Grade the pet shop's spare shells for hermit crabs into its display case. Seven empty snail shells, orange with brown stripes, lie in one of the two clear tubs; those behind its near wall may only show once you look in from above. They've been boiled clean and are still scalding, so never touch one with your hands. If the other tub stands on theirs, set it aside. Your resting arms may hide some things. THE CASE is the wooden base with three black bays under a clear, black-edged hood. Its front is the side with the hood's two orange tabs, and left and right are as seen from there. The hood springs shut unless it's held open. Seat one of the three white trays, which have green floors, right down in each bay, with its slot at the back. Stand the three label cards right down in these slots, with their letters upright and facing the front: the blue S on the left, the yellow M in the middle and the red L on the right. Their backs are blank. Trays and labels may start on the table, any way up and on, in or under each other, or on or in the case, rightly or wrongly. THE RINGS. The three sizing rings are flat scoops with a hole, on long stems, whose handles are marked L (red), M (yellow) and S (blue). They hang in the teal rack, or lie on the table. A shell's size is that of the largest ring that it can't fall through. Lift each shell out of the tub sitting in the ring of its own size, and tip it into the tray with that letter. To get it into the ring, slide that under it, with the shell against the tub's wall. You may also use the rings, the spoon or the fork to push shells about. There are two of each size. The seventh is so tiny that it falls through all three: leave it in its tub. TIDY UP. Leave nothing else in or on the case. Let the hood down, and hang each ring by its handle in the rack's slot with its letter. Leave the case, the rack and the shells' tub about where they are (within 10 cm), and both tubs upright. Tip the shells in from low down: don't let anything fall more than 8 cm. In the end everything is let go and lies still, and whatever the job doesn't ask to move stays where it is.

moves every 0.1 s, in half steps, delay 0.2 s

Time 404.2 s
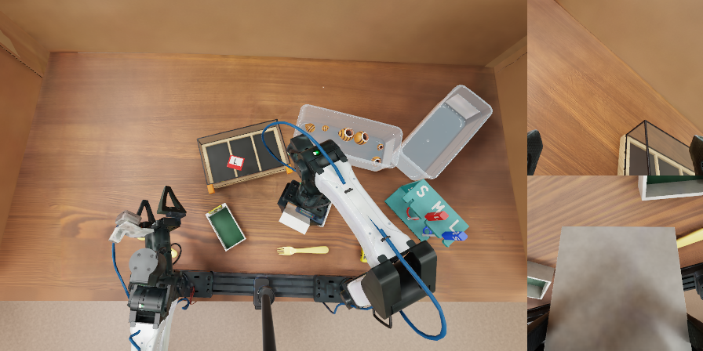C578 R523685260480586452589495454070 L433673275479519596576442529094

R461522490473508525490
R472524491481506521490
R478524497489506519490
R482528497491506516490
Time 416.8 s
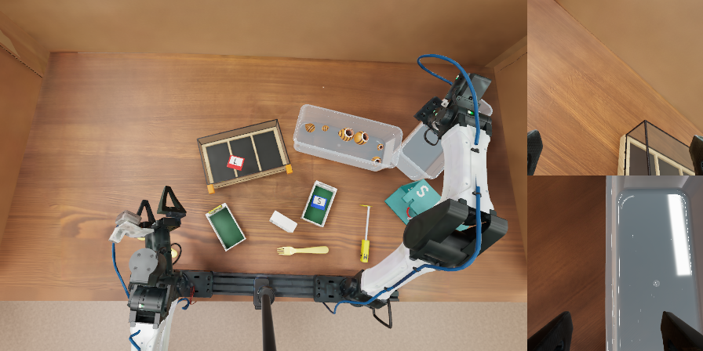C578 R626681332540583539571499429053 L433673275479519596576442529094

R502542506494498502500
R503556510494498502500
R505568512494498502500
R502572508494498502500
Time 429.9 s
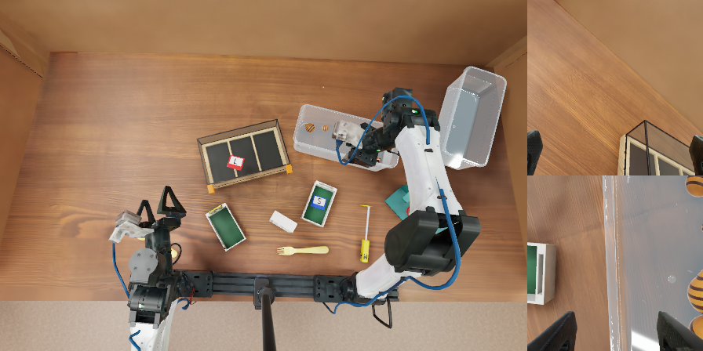C578 R563688307467594504531506595048 L433673275479519596576442529094

R490474501512492499500
R492478502510494499500
R494486502506496500500
R498496500
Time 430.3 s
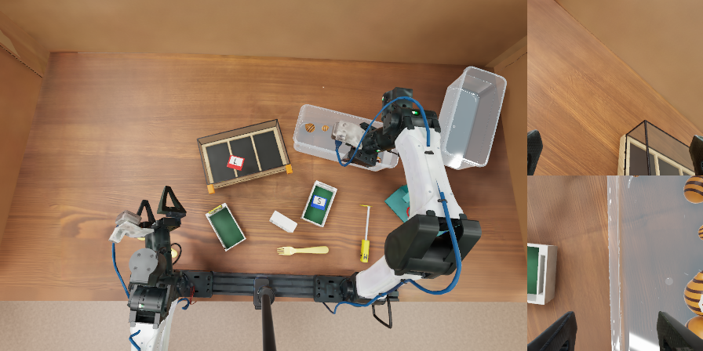C578 R563686307467594506529503596048 L433673275479519596576442529094

hold
hold
hold
R500508500
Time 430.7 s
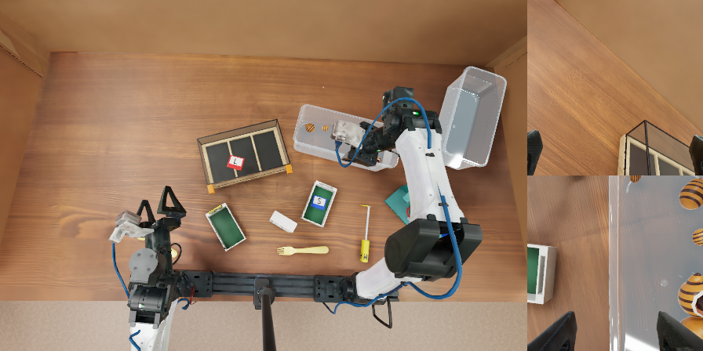C578 R562685307468594508527501596048 L433673275479519596576442529094

R500516500
R500528498500500500489
R500532498500500500489
R498532496498500500494
R500526498
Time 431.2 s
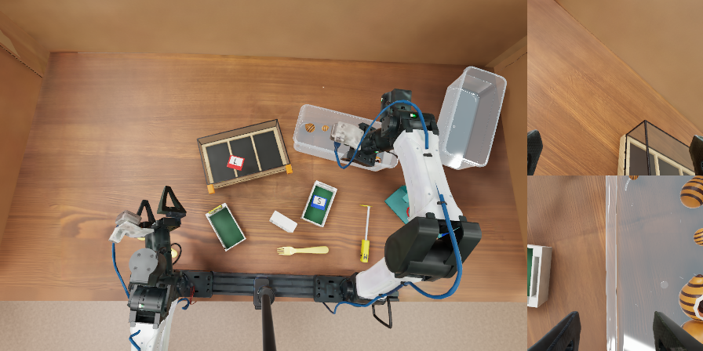C578 R562689308468594509527501596038 L433673275479519596576442529094

R500516498
R500518498498500500493
R500520500498500500493
R500522500
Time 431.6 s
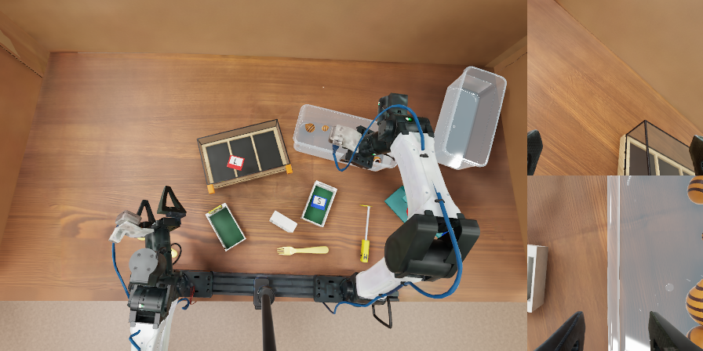C578 R562692307468594509527500596035 L433673275479519596576442529094

R500524500
R500526498
R500522496
R500518496
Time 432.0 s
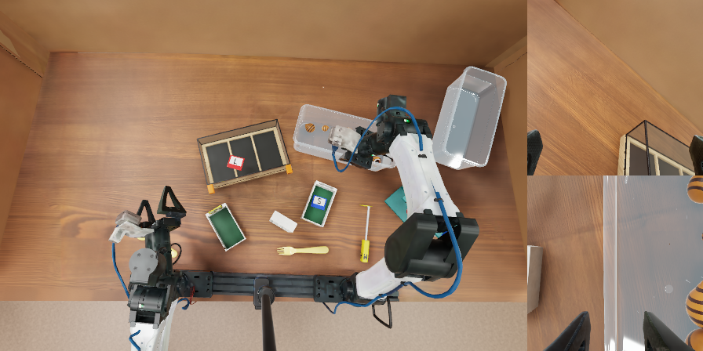C578 R562693308468594510527499596031 L433673275479519596576442529094

R500516498
R500514500
R500514500
R500514500
R500514500
R500514500
R500510500
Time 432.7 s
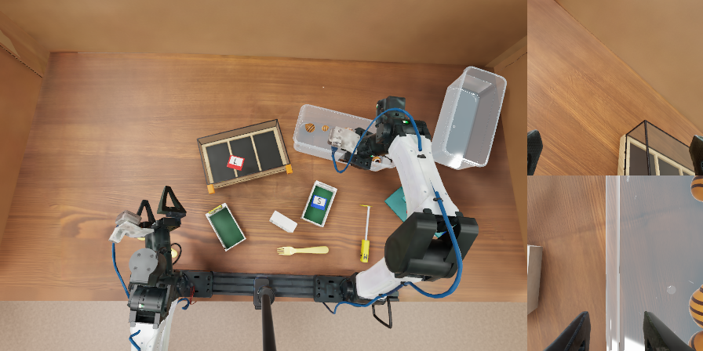C578 R562694307468594509527500596031 L433673275479519596576442529094

R500506500
hold
R500500502500500500469
R500500502500500500469
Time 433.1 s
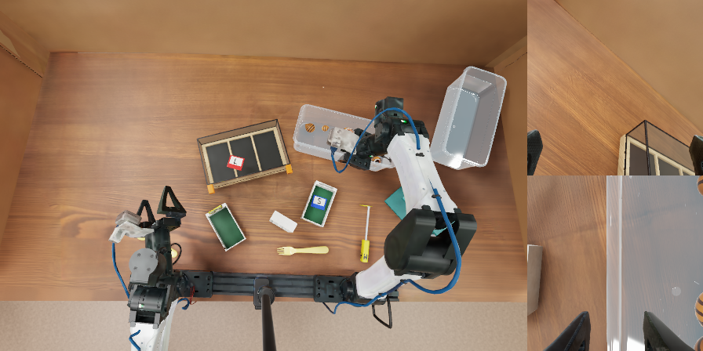C578 R562696307468594508527501596031 L433673275479519596576442529094

R500500502500500500490
R500500500500502500493
R500500500500502500493
R500500500498502500493
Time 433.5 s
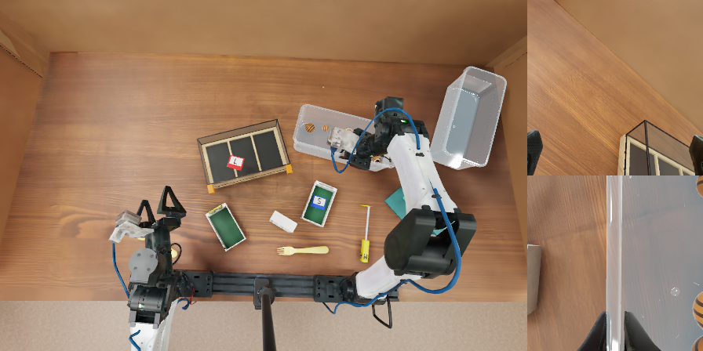C578 R562696307468594508527501596008 L433673275479519596576442529094

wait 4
R502486508504500500493
R507470518508500500493
R521472515508498500493
R532476508508494500493
R542478504508490498493
R550478501510488497493
R552480501510488497493
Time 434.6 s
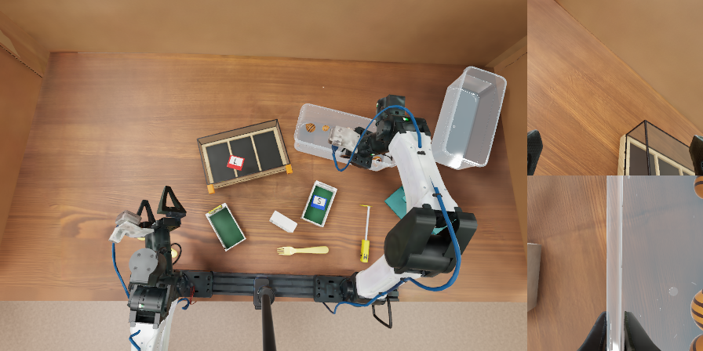C578 R563695308467594507526502596008 L433673275479519596576442529094

R552480501510486497493
R552480501510486497493
R552480499510486497493
R550480499510486497493
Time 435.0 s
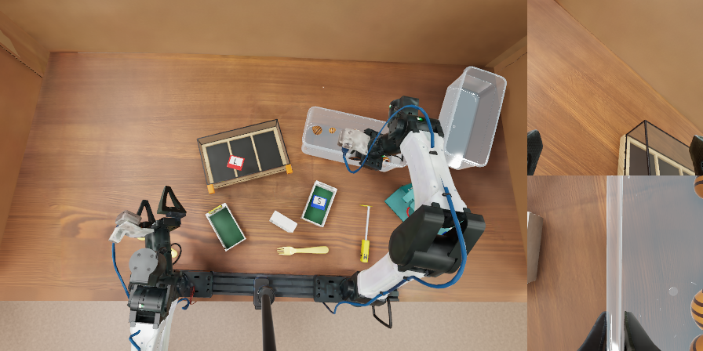C578 R571695306467594505522502597008 L433673275479519596576442529094

R546482500510486497493
R538482502512488497493
R526486501510490497493
R518492499506492498493
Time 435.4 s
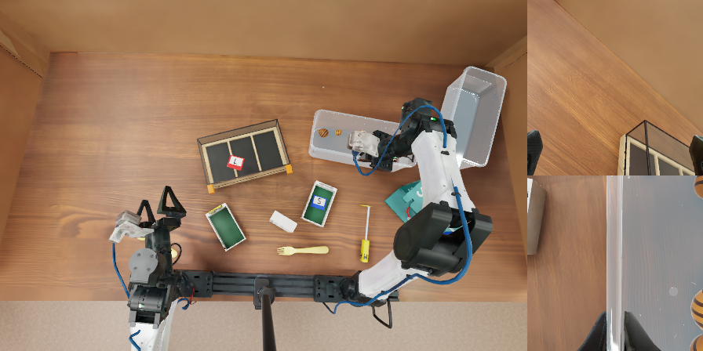C578 R576695305467594504519502598008 L433673275479519596576442529094

R514496495504494500493
R512500493504494500493
R511504489502494500493
R511506487
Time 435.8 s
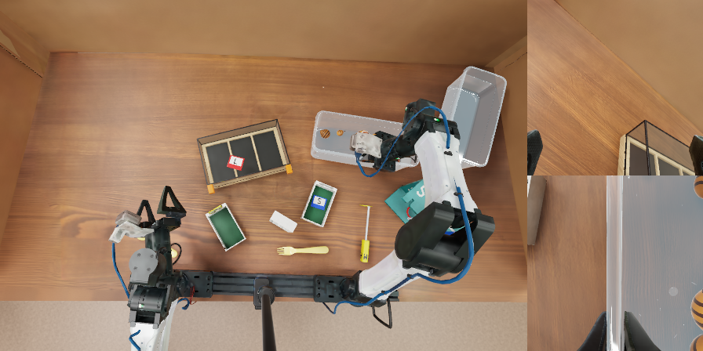C578 R577695304467594504517501599008 L433673275479519596576442529094

R509506488
R509504488
R507504486
R507504488
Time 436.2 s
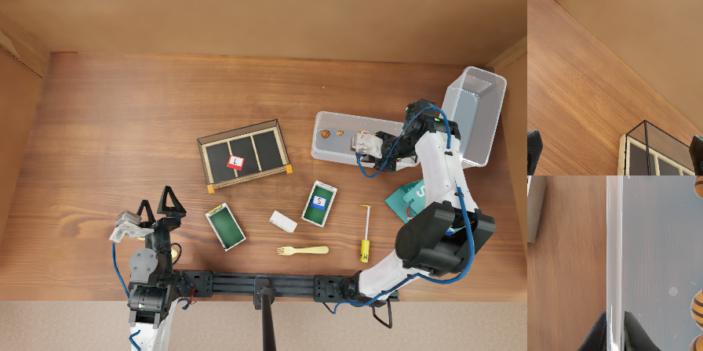C578 R578695304467594504516501599008 L433673275479519596576442529094

R507504488
R507504488
R503504490
R504502492
R502500494
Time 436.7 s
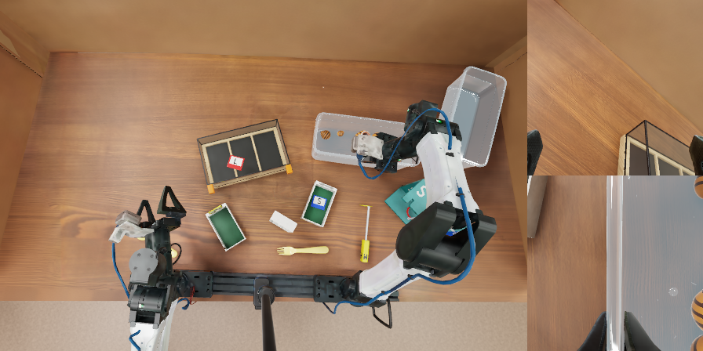C578 R579695304466594505514500599008 L433673275479519596576442529094

R502502496
hold
hold
hold
